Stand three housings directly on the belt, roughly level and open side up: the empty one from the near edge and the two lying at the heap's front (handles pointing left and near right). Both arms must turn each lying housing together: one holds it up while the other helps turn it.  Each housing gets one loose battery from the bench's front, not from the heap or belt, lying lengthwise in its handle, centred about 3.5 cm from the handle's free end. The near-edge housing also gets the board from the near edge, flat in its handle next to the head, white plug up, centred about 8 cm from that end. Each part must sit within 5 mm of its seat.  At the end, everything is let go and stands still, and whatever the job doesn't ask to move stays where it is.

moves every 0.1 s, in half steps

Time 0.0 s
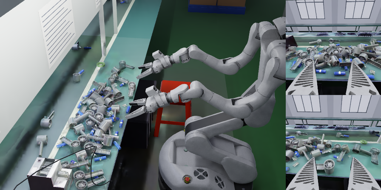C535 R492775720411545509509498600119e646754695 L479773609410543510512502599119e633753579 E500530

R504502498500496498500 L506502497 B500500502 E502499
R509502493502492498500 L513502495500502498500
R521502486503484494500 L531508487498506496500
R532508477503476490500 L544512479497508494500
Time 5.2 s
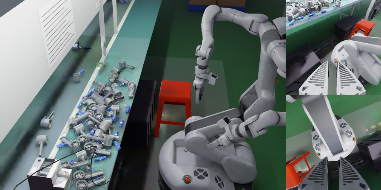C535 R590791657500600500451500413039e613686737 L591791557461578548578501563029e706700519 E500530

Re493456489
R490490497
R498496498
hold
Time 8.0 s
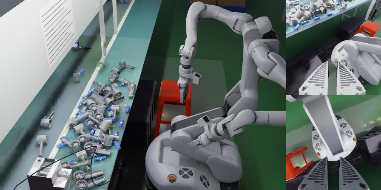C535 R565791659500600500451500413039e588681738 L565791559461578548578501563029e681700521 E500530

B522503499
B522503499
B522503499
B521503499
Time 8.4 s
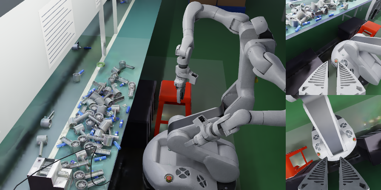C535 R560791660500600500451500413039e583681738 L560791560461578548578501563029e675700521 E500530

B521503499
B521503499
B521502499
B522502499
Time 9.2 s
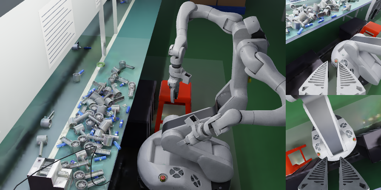C535 R551791661500600500451500413039e573681739 L550791560461578548578501562029e665700521 E500530

B522503499
B522503499
B522503499
B521503499
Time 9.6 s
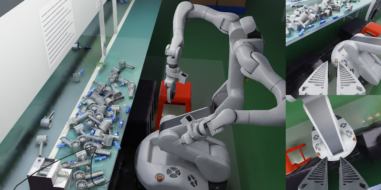C535 R546791661500600500451500413039e569681739 L545791561461578548578501562029e660700522 E500530

B521503499
B521503499
B521503499
B522503498
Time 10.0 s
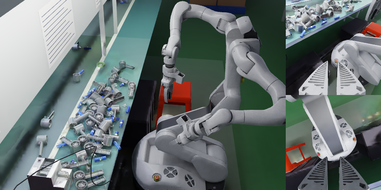C535 R541791661500600500451500413039e564681739 L540791561461578548578501562029e655700522 E500530

B522503499
B522503499
B522503499
B522502499
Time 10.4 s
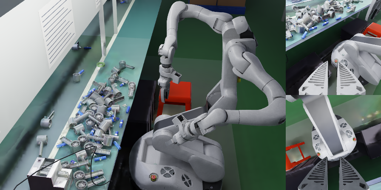C535 R536791662500600500450500413039e559681740 L535791562461578548578501562029e650700522 E500530

B522502499
B522502499
B522503499
B521503499
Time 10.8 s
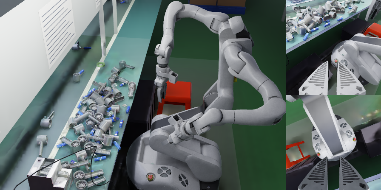C535 R531791662500600500450500413039e554681740 L530791562461578548578501562029e645700522 E500530

B521503499
B521503499
B521503499
B522503499
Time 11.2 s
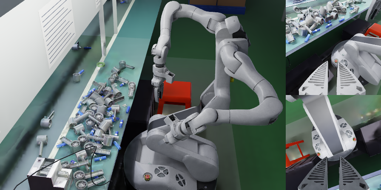C535 R526791662500600500450500413039e549681740 L525791562461578549579501562029e640700523 E500530

B522503498
B522503499
B522503499
B522503499
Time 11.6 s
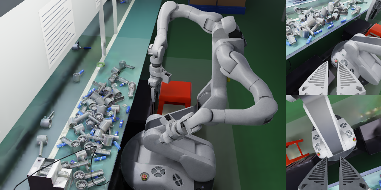C535 R522791663500600500450500413039e545681741 L521791563461578549579501562029e635700523 E500530

B522503499
B521503499
B521503499
B521502499
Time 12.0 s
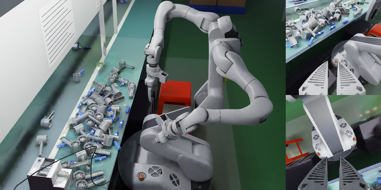C535 R516791663500600500450500413039e540681741 L515791563461578549579501562029e629700523 E500530

B521502499
B522502498
B522503499
B522503499
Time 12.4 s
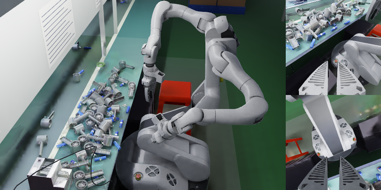C535 R512791664500600500450500414039e536681742 L510791564461578549579501562029e625700523 E500530

B522503499
B522503499
B522503499
B522503499
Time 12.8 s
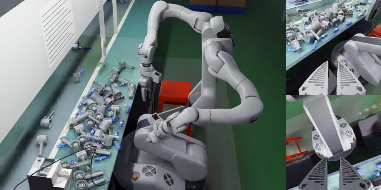C535 R506791664500600500450500414039e530681742 L505791564461578549579501561029e619700524 E500530

B522503499
B522503498
B521503499
B521503499
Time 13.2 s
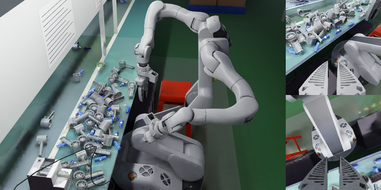C535 R501791665500600500450500414039e525681742 L500791565462578549579501561029e614700524 E500530

B521503499
B521503499
B522502499
B522502499
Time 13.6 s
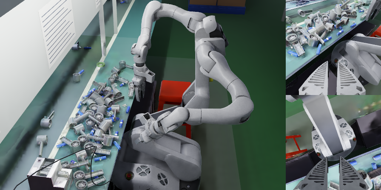C535 R496791665500600500449500414039e520681743 L495791565462578549579501561029e609700524 E500530

B522502499
B522503499
B522503498
B522503498
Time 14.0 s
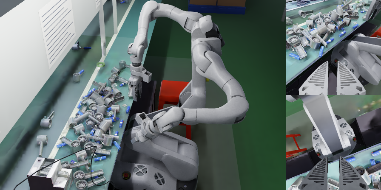C535 R492791665500600500449500414039e516681743 L490791565462578549579501561029e605700524 E500530

B522503499
B521503499
B521503499
B521503499
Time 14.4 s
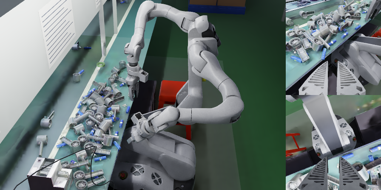C535 R487791666500600500449500414039e511681744 L484791566462578549579501561029e599700525 E500530

B521503499
B522503499
B522503499
B522503499
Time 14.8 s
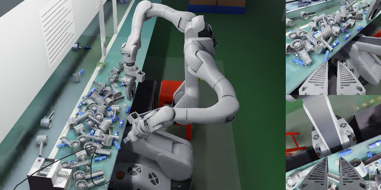C535 R482791666500600500449500414039e506681744 L479791566462578549579501561029e594700525 E500530

B522502499
B522502499
B522502499
B522503499
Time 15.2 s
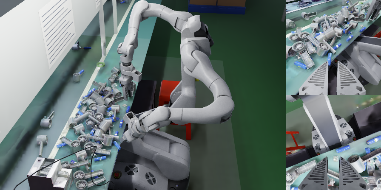C535 R477791667500600500449500414039e501681744 L474791567462578549579501561029e589700525 E500530

B522503499
B516502499
B511502499
B507502499
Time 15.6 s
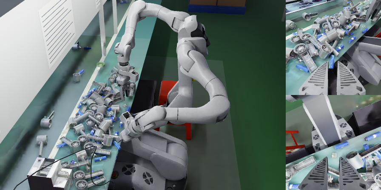C535 R473791667500600500449500414039e497681745 L470791567462578549579501561029e584700526 E500530

hold
hold
hold
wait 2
R498508500 L496506503500502498500
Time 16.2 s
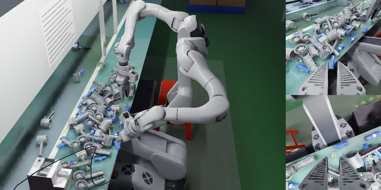C535 R472791667500600500449500414039e497681745 L470791567462578549580500561029e583700526 E500530

R498514500 L493512505500504498500
R496532501 L488526514500506498500
R494544499e492500485 L482536519500508500500
R498552498e490500483 L478542515500508502500
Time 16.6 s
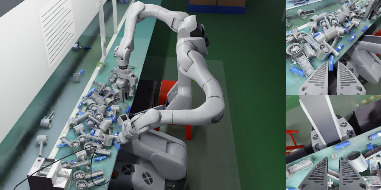C535 R472798668500600500449500414039e496682744 L468797570466579551582499557029e578701524 E500530

R496546497 L476542513498508502500
R498538498 L479532511
R500532498 L483522508
R500522498 L491514505
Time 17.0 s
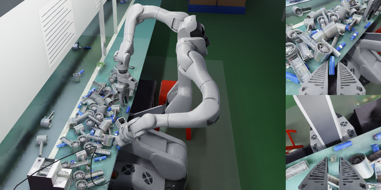C535 R471804667500600500449500414039e495684742 L466803573467579552583499555029e573703524 E500530

R500514500 L492508503
R498508500500498500489 L496504501500500500492
R498504500500498500489 L496502499500500500492
R498502500500500500495
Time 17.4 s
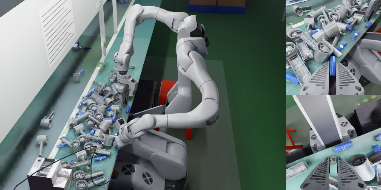C535 R471805667500600500449500414027e495685741 L465804573467579551583499555020e572703524 E500530

hold
hold
hold
R498502502500500502487 L500500502500500500489
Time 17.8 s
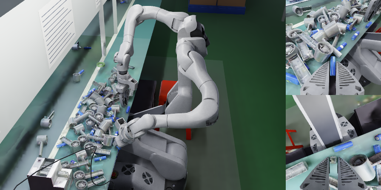C535 R471806667500600500449500414024e495685741 L465804573467579552583499555018e572703524 E500530

R498502502500500502487 L500500500500500500489
R500500500500500500494 L500500500500500500494
R500500500500500500495 L500500500500500500494
R500500500500500500495 L500500500500500500494
R500500500500500500495 L500500500500500500504
R500500500500500500505
hold
R500494500 L502496498
R500490500 L504490497
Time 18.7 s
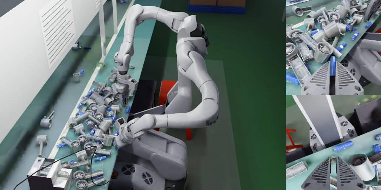C535 R471806667500600500449500414020e495685741 L465804573467579552583499555016e572703524 E500530

R502474502 L507476495
R503460504500502498500e503466504 L515468492
R501446510500510500500e508456513 L518464500500502498500
R501440520500516502500 L518462512
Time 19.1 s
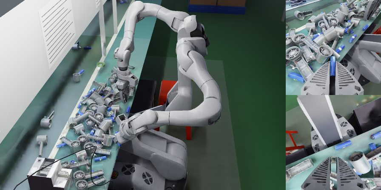C535 R472799668500600500447500415020e495680742 L466798572466579552584501554016e575701524 E500530

R504438532500526502500 L512462533502506498500
R508438541500532500500 L508466547502508498500
R508446547500536500500 L502468556500510498500
R507454550500540502500 L498468561500512498500
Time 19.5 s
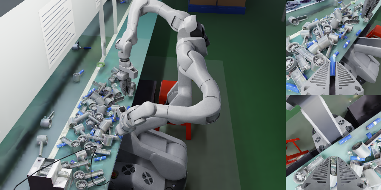C535 R474788677500600500428501430020e501674751 L467790582471579554587499549016e573699523 E500530

R509468549500540502500 L494466561500512500500
R506480546498540500500e529488534 L494466561500510500500
R508490545498540500500e529496532 L494466561500510500500
R508494547500538502500 L494466561500512502500
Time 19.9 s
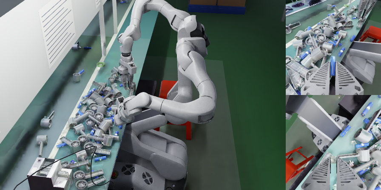C535 R476785686500600500412500452020e507673757 L467783594475579556591499541016e567697522 E500530

R512498547500538500500 L494468561500512502500
R510500543500540500500 L494468561500512500500
R512504543500540500500 L493470555498510500500
R514508541500536500500 L494474547498508500500
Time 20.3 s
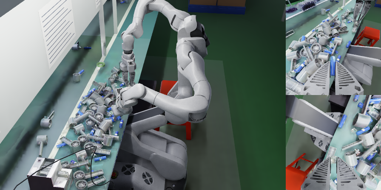C535 R478785695499600500403500478020e512676762 L466777606479579558594499534016e559695521 E500530

R510506527500522500500 L498484531
R509506523500520498500 L497488523500504500500
R507506521498522498500 L499488524500504500500
R507508521500520500500 L499488522500504500500
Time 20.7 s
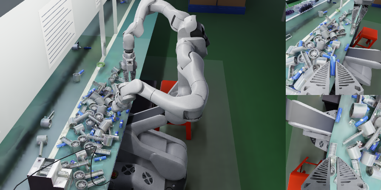C535 R479786700500600500400500492020e515679765 L466775611481578559595500531016e555694522 E500530

R508506517500516500500 L498492518e482508502
R508506513500514498500e507494505 L498494514500502498500e484510502
R506504511500512498500e506488503 L495488511
R497498510500510502500 L495490509498502500500
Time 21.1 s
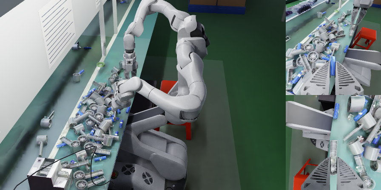C535 R481787703500600500400500502020e516680766 L465773614482579559596499530016e552695522 E500530

R501500506500506502500 L501496508
R503502506500506500500 L499498508
R505502505498506498500e504484501 L501496510500502500500
R503500506498506500500e502476502 L501496508e492512501
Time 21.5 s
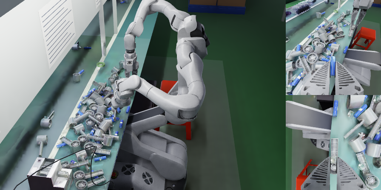C535 R482789705501600500400501506020e517679767 L466772615483579559596499528016e550694522 E500530

R492492499 L501498506e496514501
R494494497 L494496501
hold
hold
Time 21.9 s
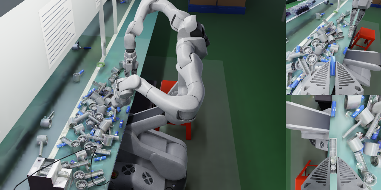C535 R481788705499600500400499507020e517677767 L465772616483579560596500528016e550695522 E500530

hold
hold
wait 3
R500506500 L501500506
R500512500 L500500512500502500500
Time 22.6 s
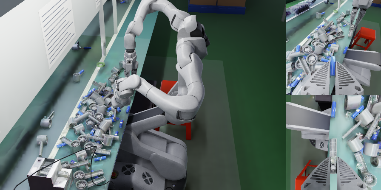C535 R481788705500600500400500507020e517677767 L465772616483579559596499528016e549695522 E500530

R502528502 L502498532500508500500
R502538502e489500493 L500498546500510500500
R501542504e489498491 L496494561500512502500e447488509
R494532501 L495492567501514504500e439484512
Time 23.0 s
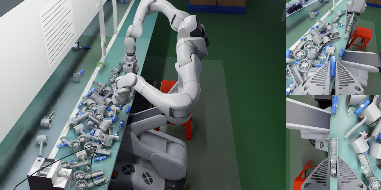C535 R482794705500600500400500507020e516678767 L468775624489579560597497522016e542693523 E500530

R496524503 L485478571501514506500
R501520504 L485480571501514506500
R497512506 L481482565499514506500e426490518
R499506506e496486497 L471470570501516510500
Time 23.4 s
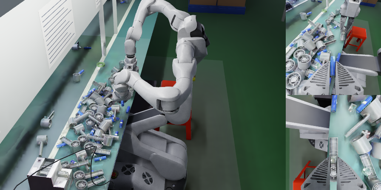C535 R482798706500600500400500507020e516679766 L470777637496580560599495513016e527688527 E500530

R499502506e495480495 L469464587504518512500e417598525
R490496501 L475460600504520512500e408600537
R494498501502500500514 L481458601507516507500
R498500500502500500511 L487474584504514503500
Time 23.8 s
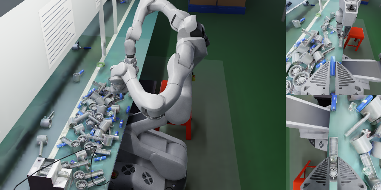C535 R482798706500600500400500507024e516676766 L468775651500579561600498503016e514702533 E500530

R498494500500500500507 L492482574503514504500
R500488502 L493482568503512504500
R500472502e504468499 L496486557502510502500
R498460502e508460501 L497490549502508502500
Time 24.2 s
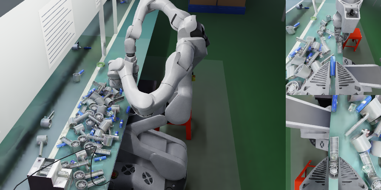C535 R482796707501600500400501507030e516674766 L467774664504579561600499494016e502707541 E500530

R492454503492494501500 L496492543502508502500
R495458509486492498500 L499494536502508500500e469490524
R490466517476490499500 L498494529e474486518
R487474522468488500500 L493488525502504502500
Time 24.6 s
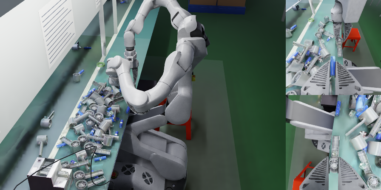C535 R483789710504599488400504500030e530670773 L467774670507579561599499490016e496706546 E500530

R485478522462486499540 L498492516
R481480525462486499540 L499492510
R484484528462486499531 L501496504
R488488532461486497512 L501498504
